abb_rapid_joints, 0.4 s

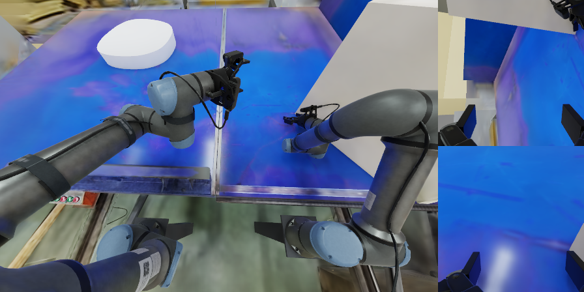R joints -91 -135 -119 38 106 -12, 668 -457 19, 80 22 -57, 26 -97 -1, 87. L joints -104 -91 -115 6 60 92, 505 -84 438, 63 -72 -29, -29 14 -95, 87. Camera 70 1 749, 47 2 -88, -1 -100 -3
T_ROB_R: MoveAbsJ [-90.8,-135.2,-118.9,38.3,105.9,-11.6], vmax, fine, tool0;
T_ROB_R: g_MoveTo 87.2;
T_ROB_L: MoveAbsJ [-104.3,-91.4,-114.7,6.2,59.7,92.2], vmax, fine, tool0;
T_ROB_L: g_MoveTo 86.9;

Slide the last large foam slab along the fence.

T_ROB_R: MoveAbsJ [-91.1,-135.2,-118.1,37.4,105.0,-12.3], vmax, fine, tool0;
T_ROB_R: g_MoveTo 87.6;
T_ROB_L: g_MoveTo 87.3;
